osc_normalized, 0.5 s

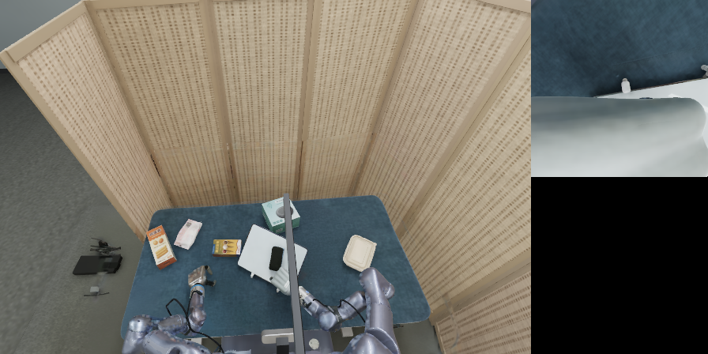R 337 -23 90, -2 14 -99, 61 78 10, 50, tips -26 92 121, -42 134 140, -45 75 100, -54 73 77, -71 74 70. L 401 306 40, 25 -57 -78, 88 47 -5, 37, tips -2 93 119, 15 125 148, 22 79 88, 35 79 70, 53 83 64. Camera -86 28 1276, 68 1 -74, -2 -100 -3

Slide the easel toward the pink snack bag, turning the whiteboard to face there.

[-0.036, -0.371, 0.056, 0.095, 0.032, -0.139, -0.19, -0.003, -0.006, 0.007, 0.000, 0.006, 0.000, 0.000, 0.000, 0.000, 0.000, 0.000, 0.000, 0.000, 0.000, 0.000, -0.020, -0.117, -0.007, -0.009, -0.001, 0.088, 0.27, 0.000, 0.000, 0.000, 0.000, 0.000, 0.000, 0.000, 0.000, 0.000, 0.000, 0.000, 0.000, 0.000, 0.000, 0.000]
